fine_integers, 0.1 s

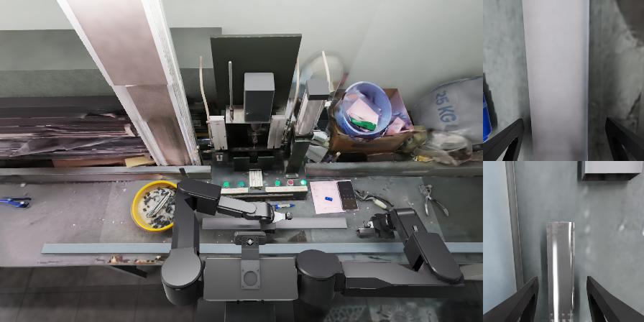R 223 -557 38, 0 25 -97, 100 0 0, 45. L 263 -114 23, -1 -27 -96, -100 2 1, 76. Camera -89 24 1266, 48 0 -88, -1 -100 0
22250,-55664,3780,-20855,-20828,-2617,4519,26330,-11411,2261,20542,-20835,2758,7618

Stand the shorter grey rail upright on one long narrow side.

22298,-55663,4187,-20856,-20847,-2644,4638,26739,-11563,1555,20650,-20904,2894,7796
